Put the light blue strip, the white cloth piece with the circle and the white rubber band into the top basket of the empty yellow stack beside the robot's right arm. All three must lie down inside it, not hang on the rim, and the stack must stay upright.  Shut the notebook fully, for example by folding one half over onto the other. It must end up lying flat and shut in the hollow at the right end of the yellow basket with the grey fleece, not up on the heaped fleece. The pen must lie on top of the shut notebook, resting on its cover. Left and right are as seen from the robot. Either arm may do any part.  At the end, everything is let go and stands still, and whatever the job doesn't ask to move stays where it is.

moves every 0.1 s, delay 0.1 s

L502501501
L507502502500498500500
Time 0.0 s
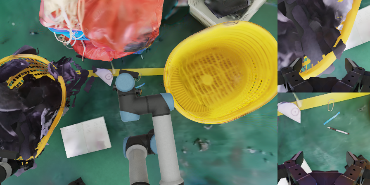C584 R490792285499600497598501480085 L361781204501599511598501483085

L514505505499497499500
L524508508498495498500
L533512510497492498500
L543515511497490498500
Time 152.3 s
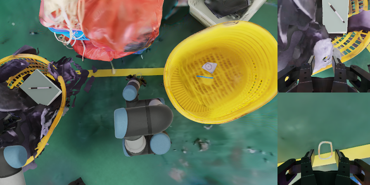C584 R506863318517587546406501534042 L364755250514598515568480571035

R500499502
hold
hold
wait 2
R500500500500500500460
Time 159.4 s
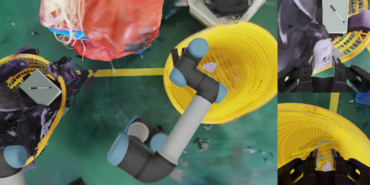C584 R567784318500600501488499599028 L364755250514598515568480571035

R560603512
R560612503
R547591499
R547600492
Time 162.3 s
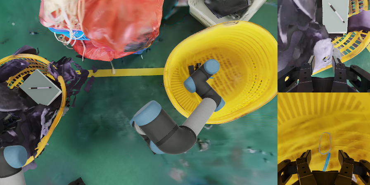C584 R596840311499600500489500599055 L364755250514598515568480571035

R494413498
R495430499
R494428498
R493425498
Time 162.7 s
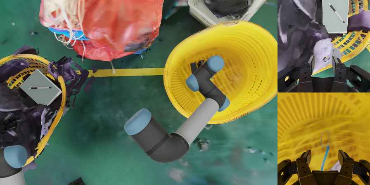C584 R595822311499600500489500599055 L364755250514598515568480571035

R492418497
R489411496
R490429496
R488428495
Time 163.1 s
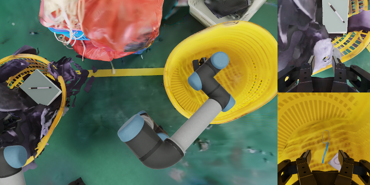C584 R593803310499600500489500599055 L364755250514598515568480571035

R484426493
R481420491
R479420490
R478424490
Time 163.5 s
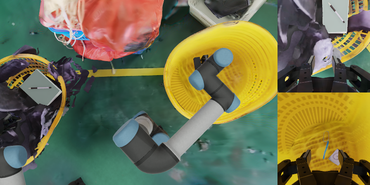C584 R590786309499600500489500599055 L364755250514598515568480571035

R483443492
R488461495
R493477497
R496487499
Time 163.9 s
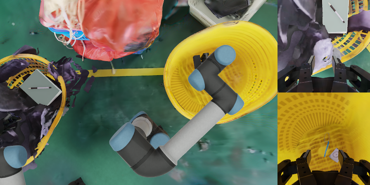C584 R586774307500600500489500599055 L364755250514598515568480571035

R498492500
R499495500
R499496500
R499498500
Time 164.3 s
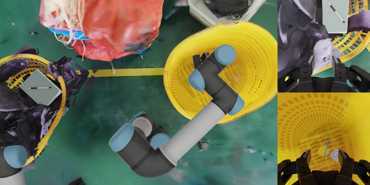C584 R586772307500600500489500599055 L364755250514598515568480571035

hold
hold
hold
hold
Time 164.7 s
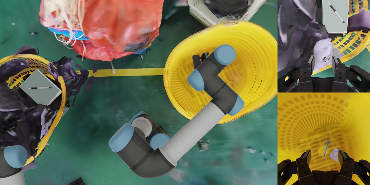C584 R585772307500600500489500599055 L364755250514598515568480571035

hold
hold
hold
hold
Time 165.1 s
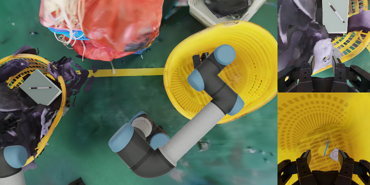C584 R585772307500600500489500599055 L364755250514598515568480571035

hold
hold
hold
hold
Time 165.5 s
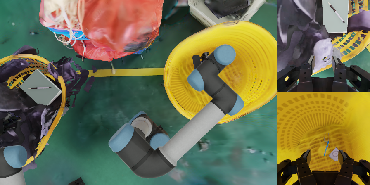C584 R585772307500600500489500599055 L364755250514598515568480571035

hold
hold
hold
hold
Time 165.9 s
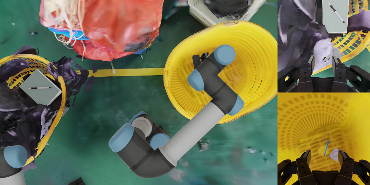C584 R585772307500600500489500599055 L364755250514598515568480571035

done
